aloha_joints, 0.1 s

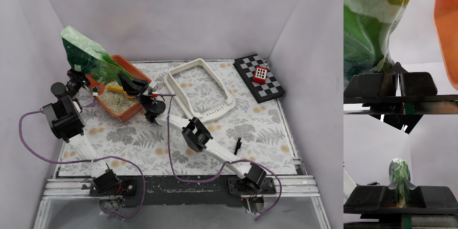R joints 53 178 155 83 0 9, 406 248 286, 29 41 86, 87 -49 -6, 12. L joints 30 124 69 73 59 95, 526 469 236, 86 -49 16, 31 24 -92, 0. Camera -178 34 940, 51 1 -86, -1 -100 -1
[0.526, 2.165, 1.198, 1.275, 1.038, 1.665, 0.00, 0.922, 3.100, 2.699, 1.449, 0.001, 0.149, 0.14]

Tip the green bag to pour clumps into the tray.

[0.520, 2.171, 1.194, 1.282, 1.058, 1.657, 0.00, 0.922, 3.095, 2.691, 1.408, -0.001, 0.149, 0.00]
